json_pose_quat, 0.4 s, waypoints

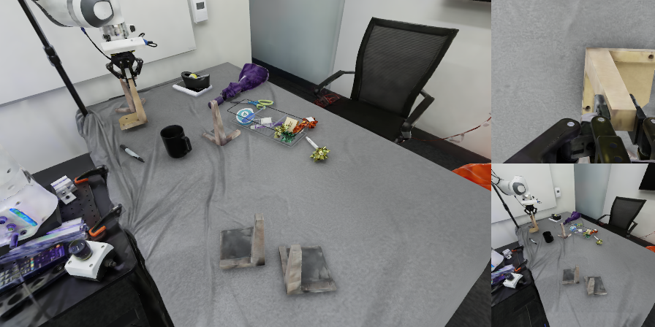R 431 336 200, -5 2 -100, -99 12 6, 19. Camera 263 -713 611, 40 62 -68, 81 -59 -6
{"arm": {"position": [0.431, 0.336, 0.200], "rotation": [0.015, 0.663, -0.748, -0.024], "gripper": 0.019}}

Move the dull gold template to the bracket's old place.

{"arm": {"position": [0.441, 0.330, 0.215], "rotation": [0.009, 0.377, -0.926, -0.018], "gripper": 0.000}}
